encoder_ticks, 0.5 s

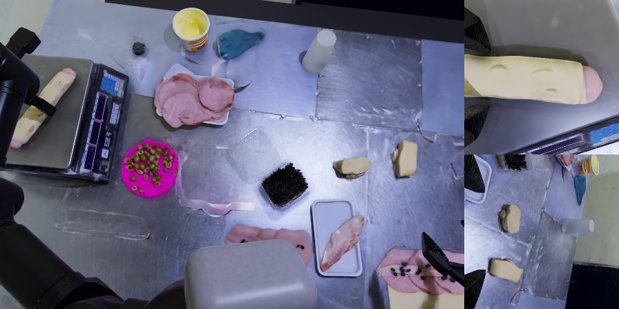R joints 21 -25 -71 -151 4 75 98, 272 -438 240, 75 34 -57, 40 -92 -1, 92. L joints 88 118 91 -58 3 69 -86, 457 611 132, 0 -1 -100, -32 -95 1, 64. Camera 154 20 991, 28 4 -96, 14 -99 0
2287,1759,1239,330,2088,2903,3159,92,3051,3390,3085,1389,2079,2833,1065,64

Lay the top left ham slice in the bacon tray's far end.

2287,1759,1239,330,2088,2903,3159,92,2967,3388,3008,1384,2072,2836,1021,64
